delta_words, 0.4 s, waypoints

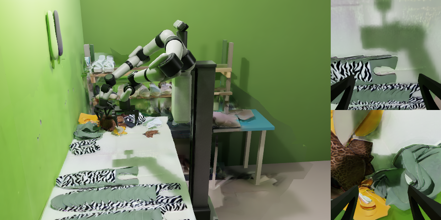R -400 696 1779, -11 99 13, -44 7 -90, 68. L -201 593 1415, 3 100 0, 99 -3 11, 89. Base. Camera 818, 0 34 94, 100 0 0

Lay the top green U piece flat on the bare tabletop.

R left 40 down 27 near 6 tipaway 2 ccw 13 tipleft 1 close 1
